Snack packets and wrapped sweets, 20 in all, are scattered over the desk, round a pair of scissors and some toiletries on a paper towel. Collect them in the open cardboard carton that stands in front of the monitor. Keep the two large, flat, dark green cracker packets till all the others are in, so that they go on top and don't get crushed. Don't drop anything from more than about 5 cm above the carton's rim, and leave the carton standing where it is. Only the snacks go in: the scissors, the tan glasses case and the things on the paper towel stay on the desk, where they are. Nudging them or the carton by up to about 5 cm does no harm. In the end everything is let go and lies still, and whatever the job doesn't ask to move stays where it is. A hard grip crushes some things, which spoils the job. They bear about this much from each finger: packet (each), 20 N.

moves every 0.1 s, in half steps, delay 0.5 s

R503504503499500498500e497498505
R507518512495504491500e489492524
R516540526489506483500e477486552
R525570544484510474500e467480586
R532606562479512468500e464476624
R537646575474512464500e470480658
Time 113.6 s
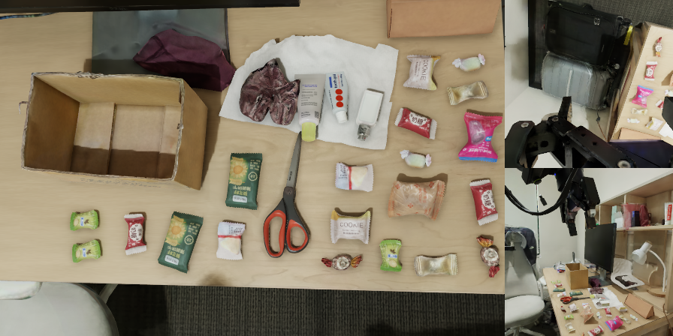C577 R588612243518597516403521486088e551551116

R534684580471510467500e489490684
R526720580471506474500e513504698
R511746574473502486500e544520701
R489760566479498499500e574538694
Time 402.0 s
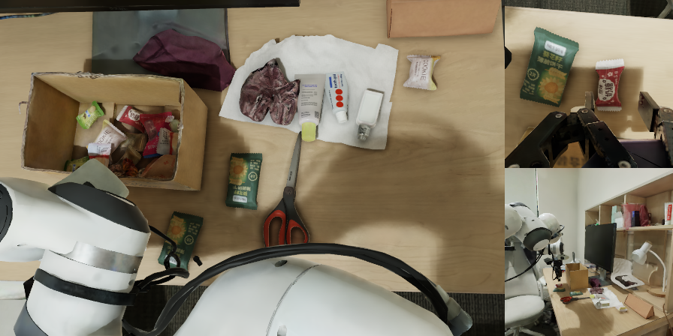C577 R418704262501600500400501496048e521603211

R493536503
R491542505500502503500
R490546503
R486544501
R484542500
R484538500
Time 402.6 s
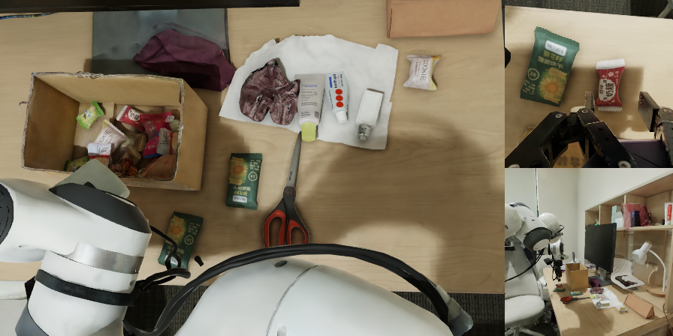C577 R419706262500600500400500495048e521603211

R484534500
R486532501
R487530500
R490526500
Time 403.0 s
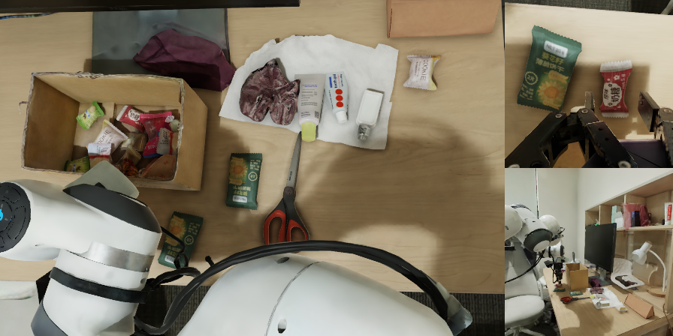C577 R419711263500600500400500496048e521605212

R493522498497500500500
R490518498
R490516498
R489514499
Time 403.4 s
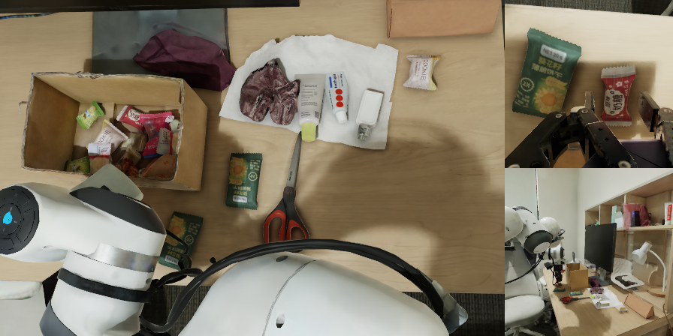C577 R419714262500600500400500496048e520606212

R489512499
R489512499
R489512499
R489512499
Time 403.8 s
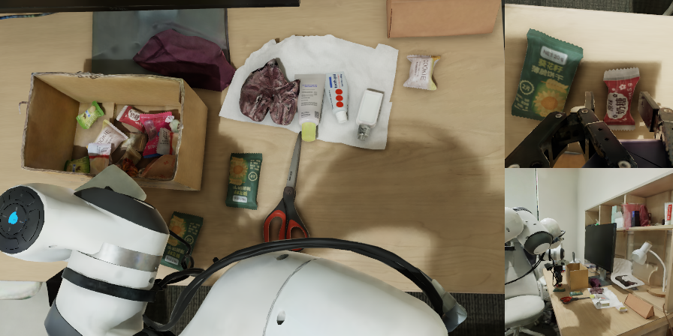C577 R420715262500600500400500496048e520607212

R490508503
R493504503
R495500504
hold
R502496499
R503496497
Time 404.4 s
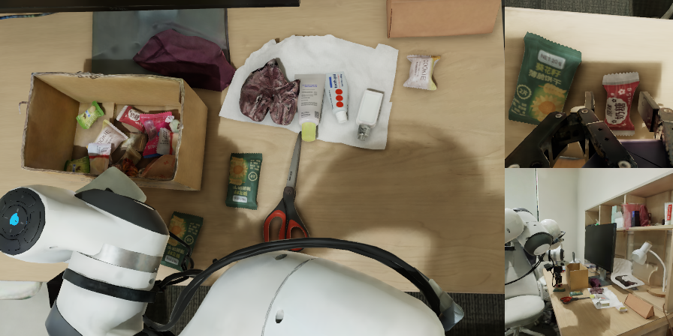C577 R419717262500600500400500496048e520608212

R503496497
R503498497
hold
hold
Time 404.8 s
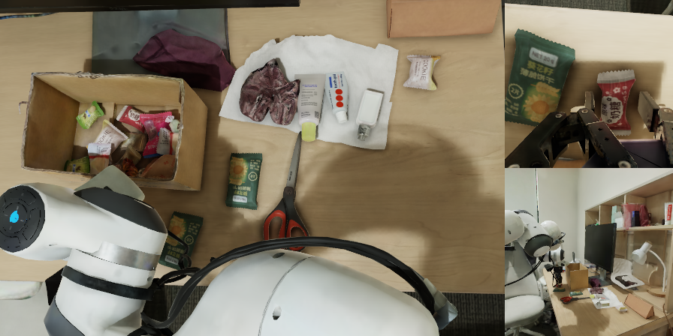C577 R418717262499600500400499497048e519609212

hold
R503500500500500500479
R502502499500500500479
R502502499500500500482
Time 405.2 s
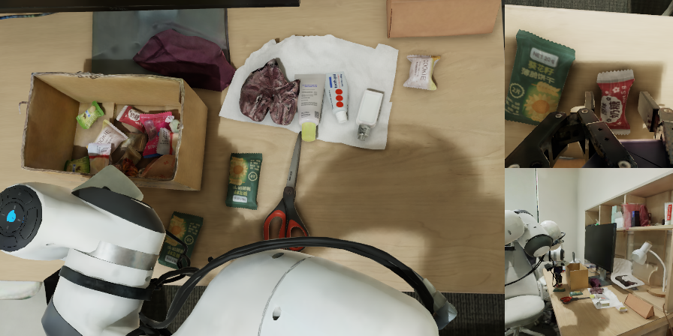C577 R418717262500600499400500497048e519609212

R502502499500500500493
hold
hold
R503488500
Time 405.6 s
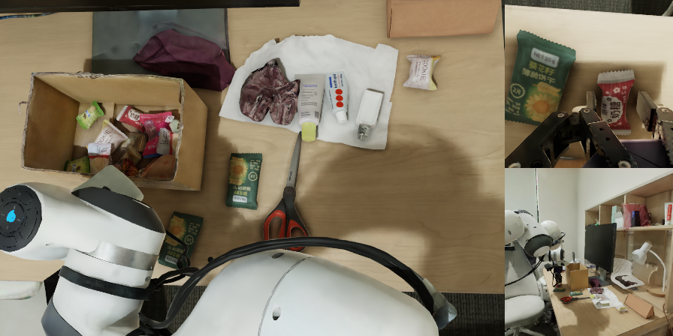C577 R418717262500600499400500497036e519609212

R503476500
R500448503501500502500
R501422507
R501390514508498504500
R502364519513498507500
R505350516516498510500
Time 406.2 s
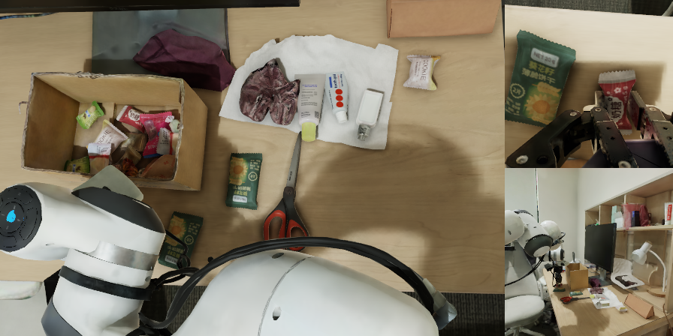C577 R418716262500600499400500497028e519609212

R510348512516498510500
R515354509516498510500
R513362507516500510500
R507388512515500509500
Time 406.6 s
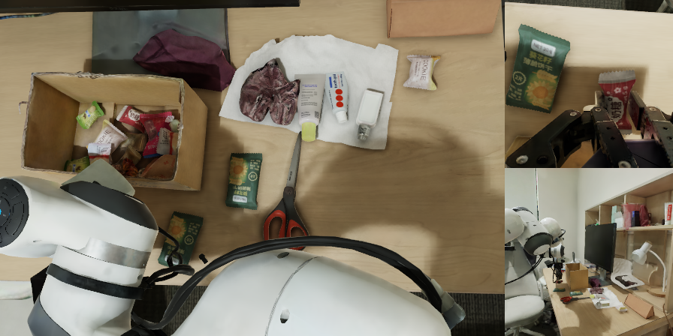C577 R415705265496600501400496497028e521604212

R502412519513500510500
R490440539512500511500
R480460558513500513500
R478474556509500511500
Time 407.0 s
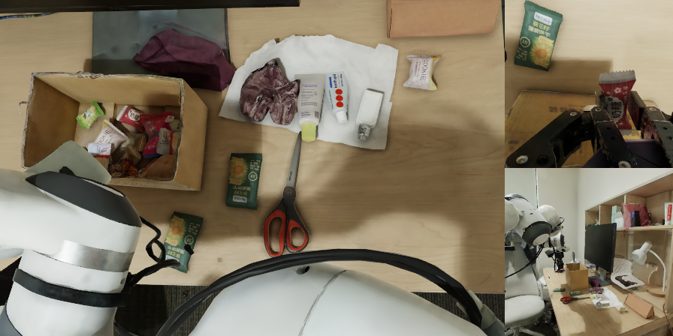C577 R414683269490599510401490496028e526595209

R471482572512498511500
R460488584513498513500
R452492590513498513500
R449500590513498513500
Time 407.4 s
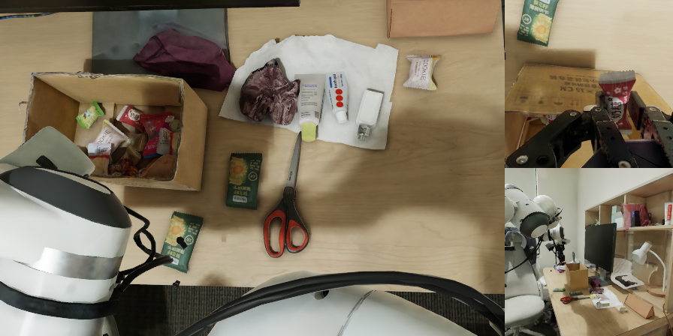C577 R414671274486598516401486496028e527590208

R450506584513498513500
R454508573510496512500
R460516558509496511500
R466520548508498509500
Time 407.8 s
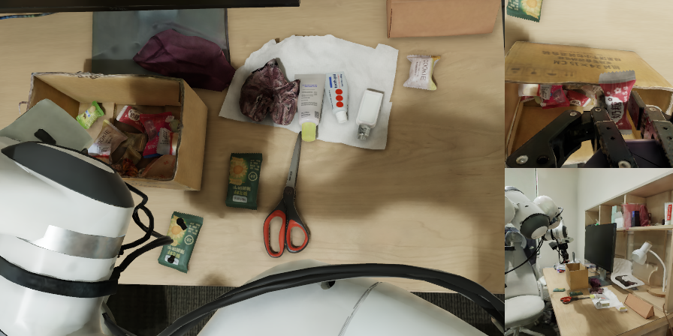C577 R412669285482596521402483496028e525593208

R470520539509498508500
R475516533509498508500
R477512529508498507500
R482510525507498505500
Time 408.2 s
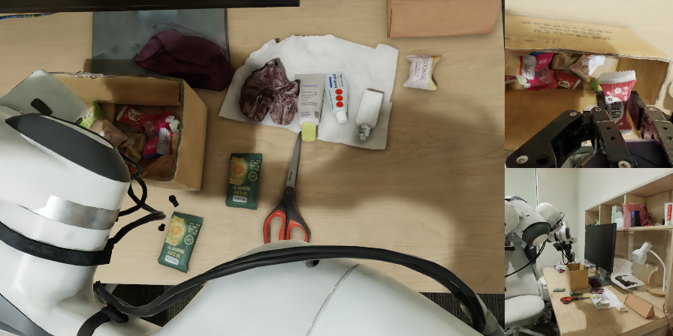C577 R408671292479595524402480495028e521599209

R482508522507498505500
R482510522507498505500
R482510519505496503500
R484506518505496503500
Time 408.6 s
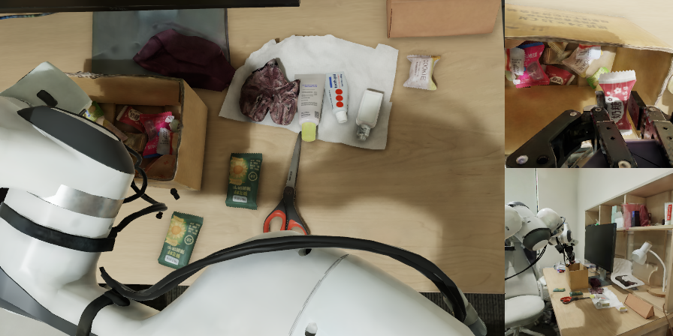C577 R406674296477594525403478495028e519603210

R484500515505498503500
R484496515505498503500
R486496514505498503500
R487496513505498503500
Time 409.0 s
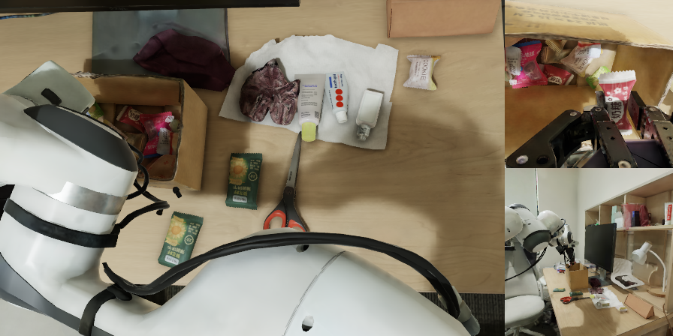C577 R406676297477594525403477495028e518605211

R489498512505498503500
R492498506
R497500503
hold
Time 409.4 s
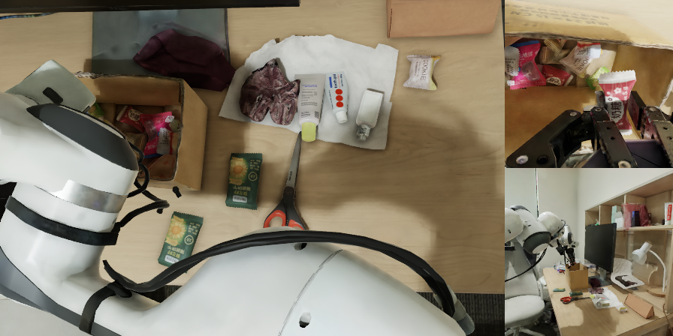C577 R405677298476594525403477494028e517606211

hold
hold
hold
R500498497500500500522
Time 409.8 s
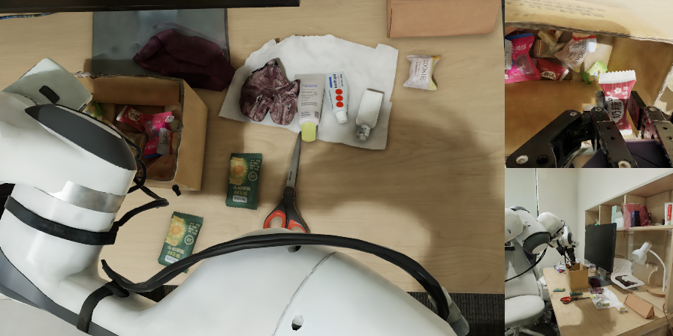C577 R404677299475593528403476493028e516606210

R500498497500500500522
R516488500499500498519
R532480505499500498510
R562474509497502500500
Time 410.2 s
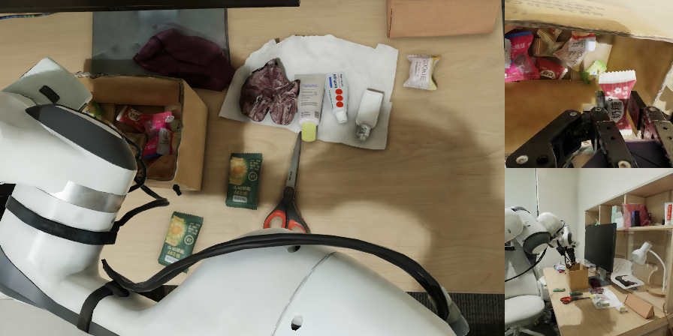C577 R404677299475593528403476493030e516606210

R586470511
R591472504497502500500
R598476498
R601480491497502500500
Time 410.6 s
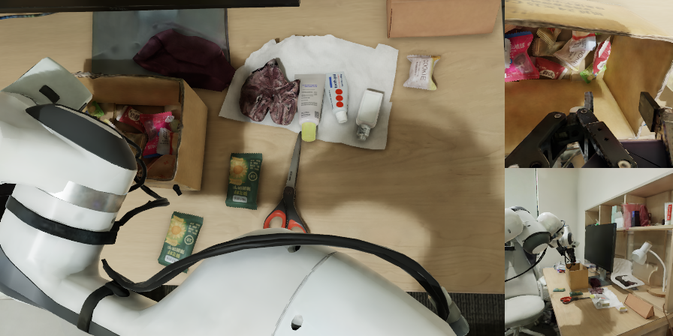C577 R404676300475593528403476493051e517605211

R600480487
R604482486496502498500
R607482486
R604484486497502497500
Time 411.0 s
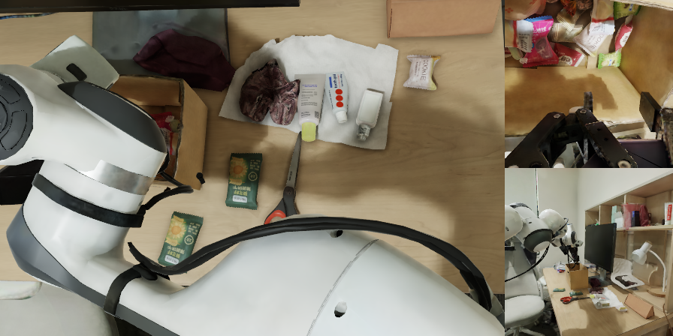C577 R415673305474592528403475495051e525602212

R602488487
R602494487499502498500
R600498487
R600504487497502500500
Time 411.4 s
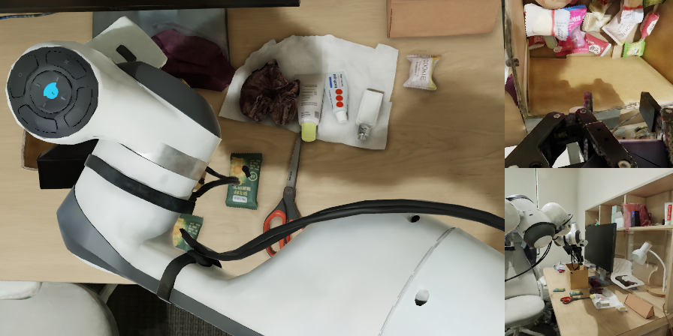C577 R431671309474593528404474498051e537597213

R600508487
R597510486499502498500
R594512486
R592514487499502498500
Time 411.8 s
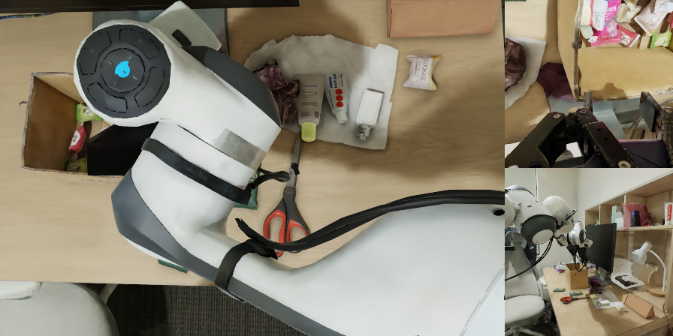C577 R444672311474593528404473500051e546594212

R590514487
R588516488499502498500
R589518490497502500500
R585520491
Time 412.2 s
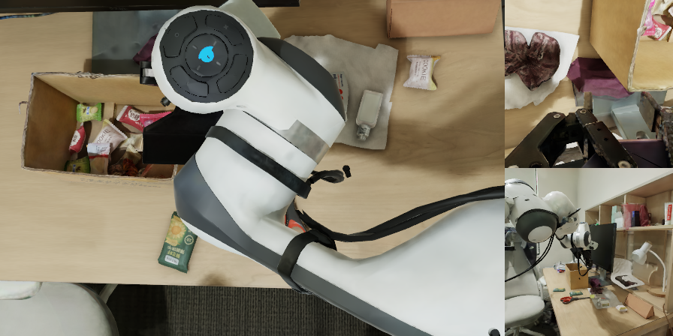C577 R458675314474593528404473502051e555592211

R586522492496502498500
R585526493495502497500
R582528496495502497500
R580530497491502495500
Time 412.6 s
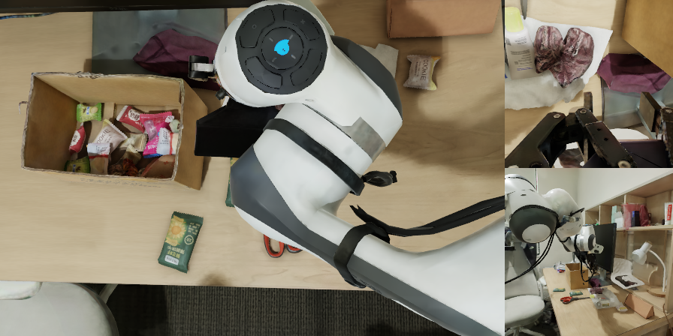C577 R472679316475593528404473504051e563592210

R578530498487502493500
R578530498484502490500
R581530502483502488500
R582528506482502487500
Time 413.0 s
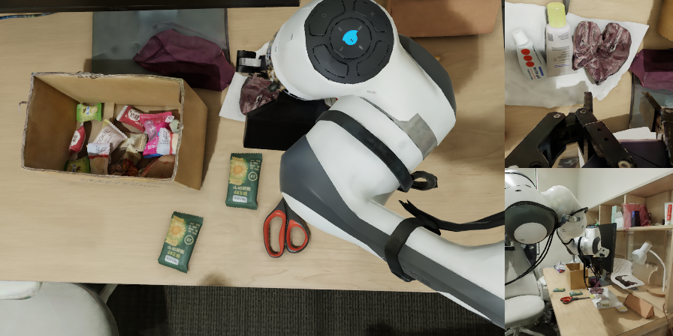C577 R486684318477594526404474507051e569592209

R582528509482502487500
R583528510482502487500
R583530510483502488500
R581530512483504488500
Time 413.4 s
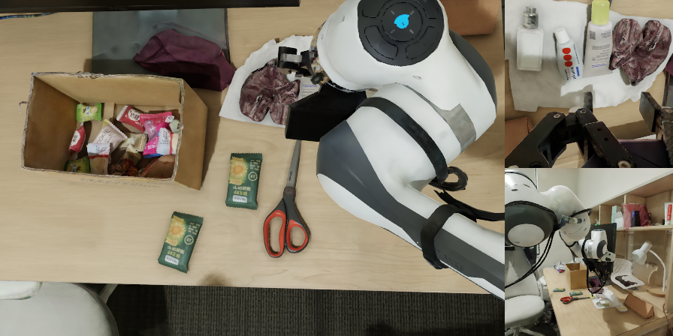C577 R499689319481596522403478510051e572594208

R580530513482502487500
R574530512482502487500
R564526513483500488500
R546518509485500491500
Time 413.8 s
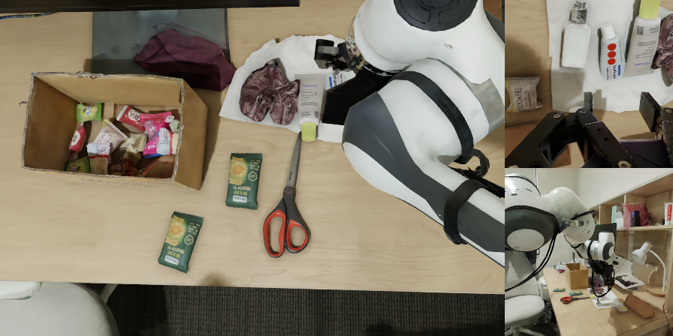C577 R513694321488598515402486513051e574597209

R536514507487500493500
R531512503489500493500
R528510503489500493500
R524508501491500495500
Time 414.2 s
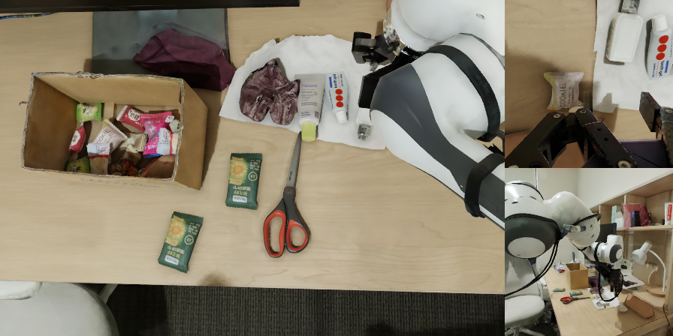C577 R526700323494599508401492515051e574601211

R520506499491500495500
R513502497492500496500
R512502496492500496500
R512502496492500496500
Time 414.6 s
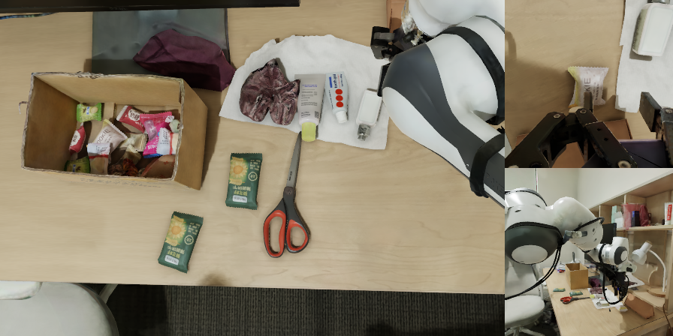C577 R532702325496600505401496516051e573604212

R513504494492500496500
R513504494492500496500
R509502495492500496500
R505500493493500498500
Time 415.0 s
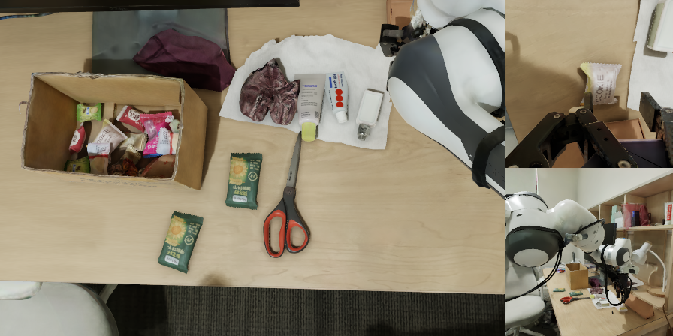C577 R535703326498600503401497516051e572606213

R499498493493500498500
R498498491493500498500
R498498491493500498500
R500498490493498498500
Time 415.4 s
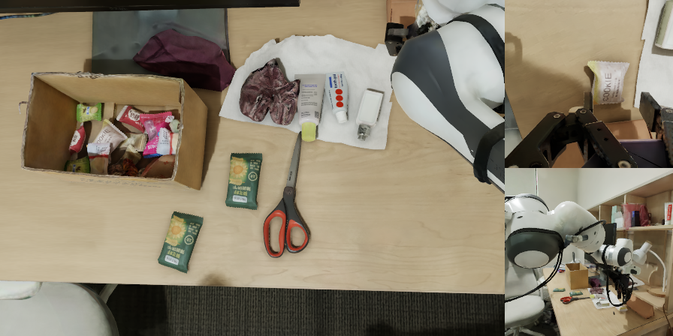C577 R537704326499600502401498516051e572606213

R499498493
R500498497
hold
hold
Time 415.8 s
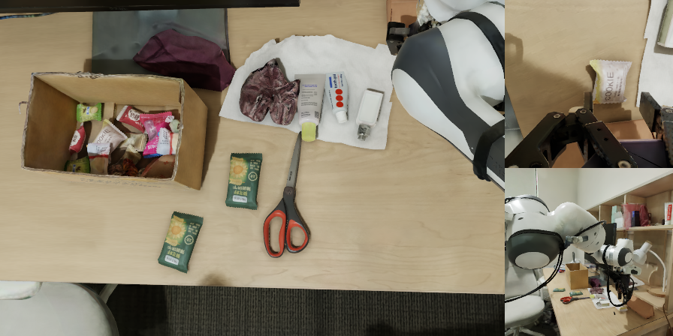C577 R537704326499600501401499516051e571607214

hold
hold
R500506500
R498512501502502499500
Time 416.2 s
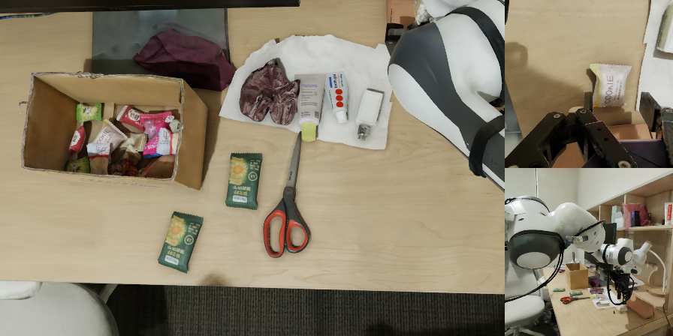C577 R537704325500600499401500515051e571607214

R500516503
R499520506
R498520510
R496520511506502501500
R497520513506502501500
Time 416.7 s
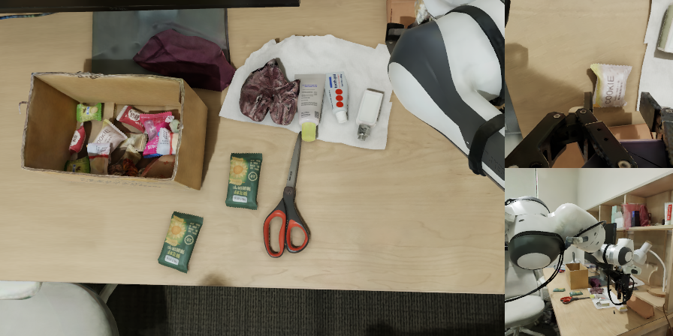C577 R537705325500600498401500515051e570608214

R497520515508502501500
R498520517508502501500
R498522514507502499500
R498522514507502499500
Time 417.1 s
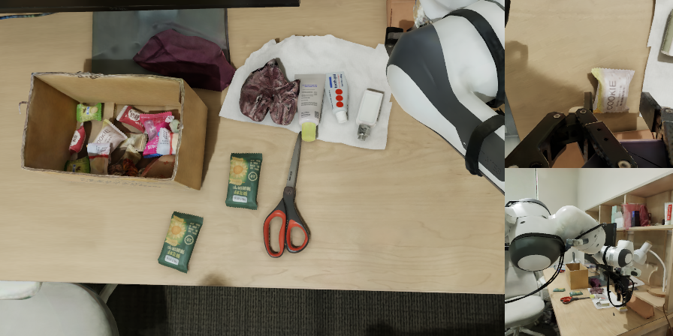C577 R537707325500600497401500516051e570609215

R498522514507502499500
R498522517509502498500
R500522516509502498500
R500522516509502498500
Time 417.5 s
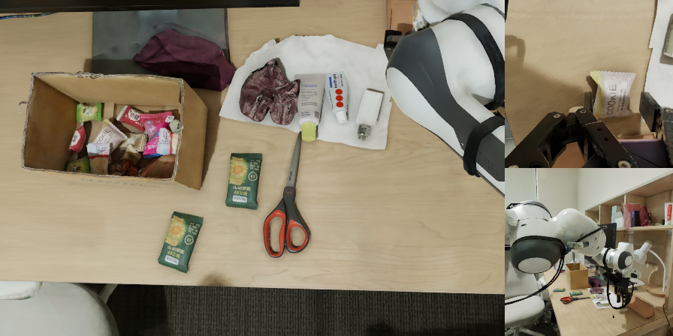C577 R537710325499600497401500516051e570611215

R500518516509502498500
R501518514507502499500
R500516513506502498500
R500514510506502498500
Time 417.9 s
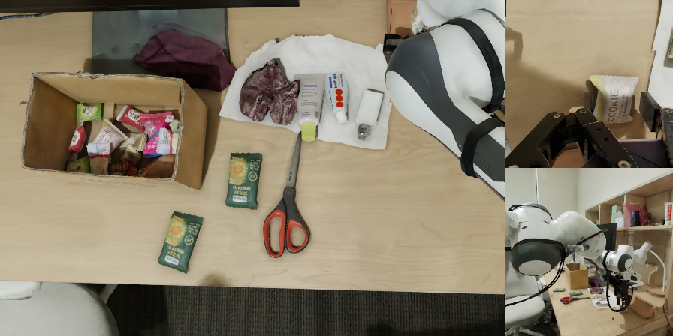C577 R537713324499600497401500516051e570612216

R502512506
R502508509506500498500
R502506509506500498500
R500504510506500498500
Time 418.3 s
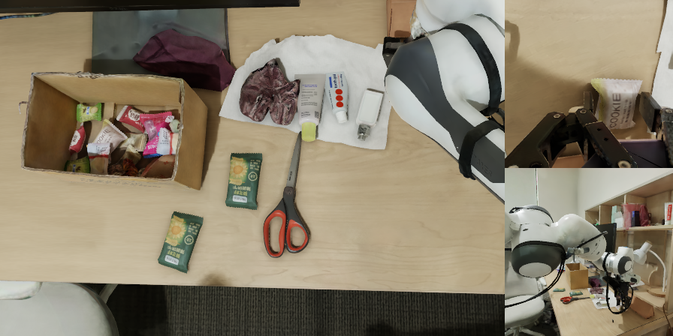C577 R537715324499600497401499516051e570613216

R500502510506500498500
R500502510506500498500
R500502510506500498500
R500502510506502498500
